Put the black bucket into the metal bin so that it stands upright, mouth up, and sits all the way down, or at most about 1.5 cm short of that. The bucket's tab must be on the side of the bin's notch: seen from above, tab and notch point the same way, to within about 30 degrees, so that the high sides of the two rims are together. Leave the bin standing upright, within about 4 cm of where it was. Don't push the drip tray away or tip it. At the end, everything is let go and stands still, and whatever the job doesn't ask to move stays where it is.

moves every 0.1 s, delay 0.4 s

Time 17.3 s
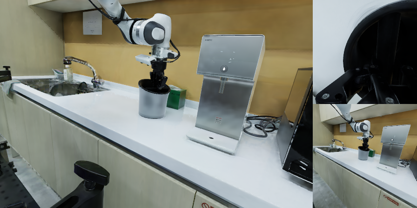C515 R505540451503599512447491584028e428443355

hold
hold
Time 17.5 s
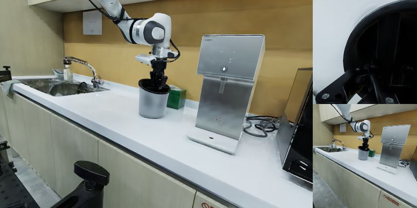C515 R505540451503599512447491584028e428443355

R499500499500500500523
R500500500500500500523
R500500500500500500523
R500501500500500500515
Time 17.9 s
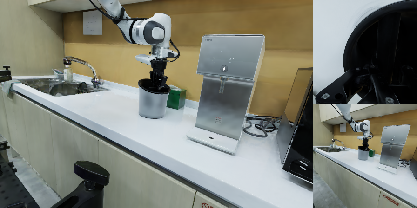C515 R505540451503599512447491584028e428443355

R499504499499500500506
R499506499
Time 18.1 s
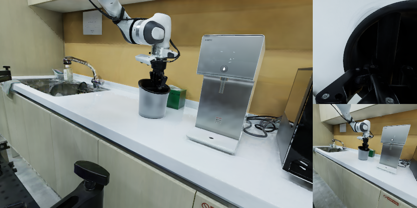C515 R505540451503599512447491585031e428443355

R499505499
R500503500
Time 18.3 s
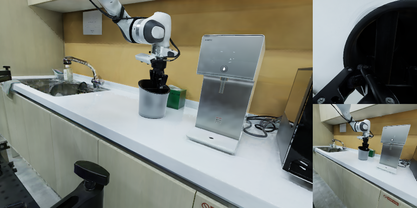C515 R505539451503599513447491584048e428442355

R501502501
R501501501
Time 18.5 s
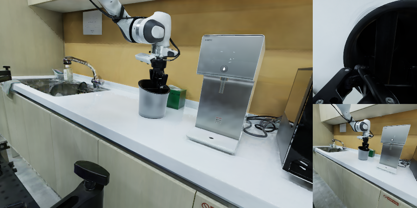C515 R505539451503599513447491584051e428442354

R501501501
R501501501
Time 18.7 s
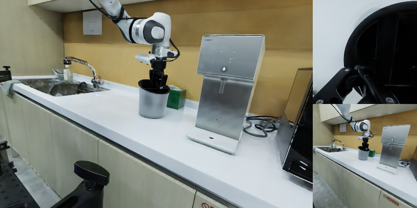C515 R504539450503599512447491585051e428442354

R501489500
R500476498
R500455496
R499437492
R498431490
R497432489
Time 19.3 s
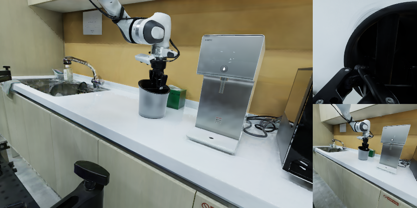C515 R504539450503599512447491585051e428442354

R498455491
R500476494
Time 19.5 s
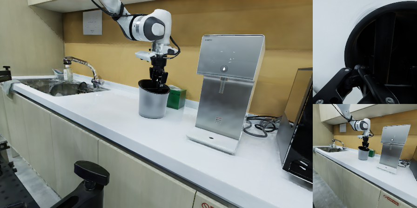C515 R505534450503599512447491584051e427441353

R501493496
R502501498
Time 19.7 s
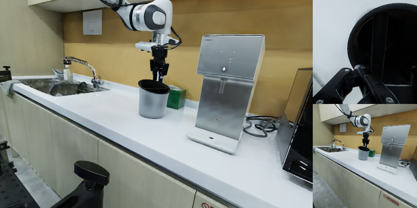C515 R504524449503599513447491584051e425438351

R503502498
R503501499
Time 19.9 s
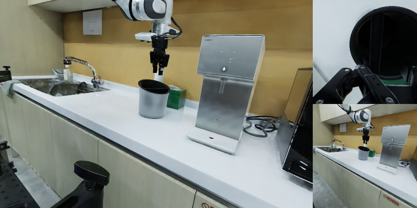C515 R503516448503599513447490584051e424436349

R503501499
R503500500
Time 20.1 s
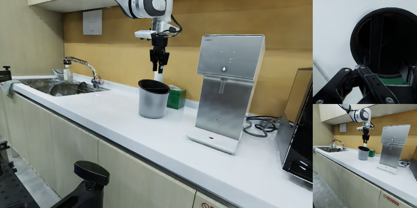C515 R503515448503599513447490584051e423436349

R503499500
R503499501
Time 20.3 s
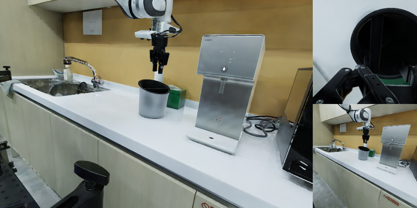C515 R503515448503599513447491584051e424436349

R502499501
hold
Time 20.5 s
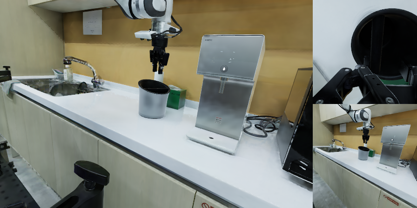C515 R503515447503599512447491584051e424436349

hold
hold
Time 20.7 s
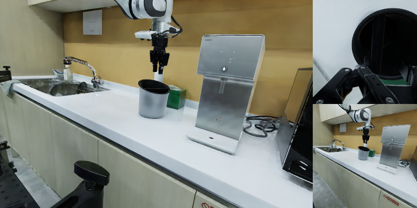C515 R504515447503599512447492584051e424436349

hold
hold
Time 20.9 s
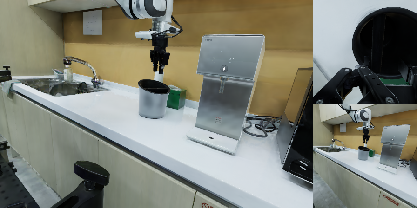C515 R504515447503599512447492584051e424436349

hold
hold
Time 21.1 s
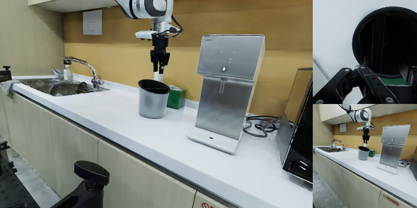C515 R504515447503599512447492585051e424436349

hold
hold
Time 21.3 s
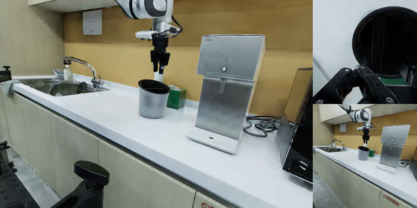C515 R504515448503599512447492585051e424436349

hold
hold
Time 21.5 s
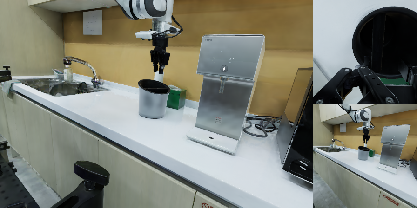C515 R504515448503599512447492585051e424436349

hold
hold
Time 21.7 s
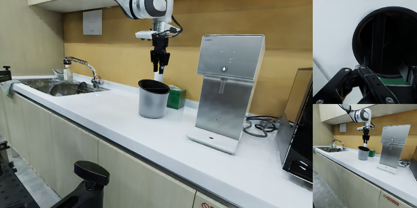C515 R504515448503599512447492585051e424436349

hold
hold
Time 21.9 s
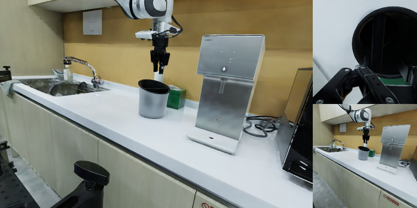C515 R504515448503599512447492585051e424436349

done
